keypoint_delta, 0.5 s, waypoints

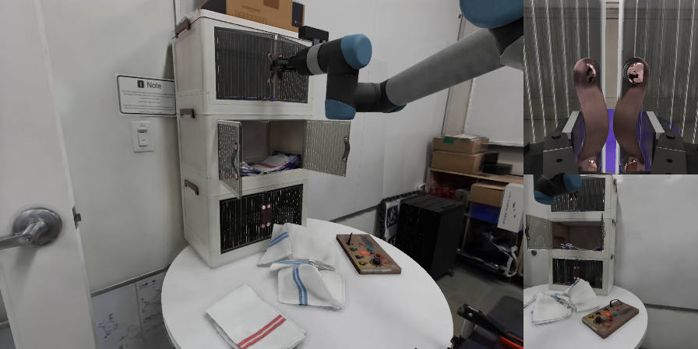R 57 -142 871, -58 0 82, 82 -1 58, 42. Camera 538, 0 23 97, 100 -1 0

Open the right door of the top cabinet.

R514501483480500485517500513
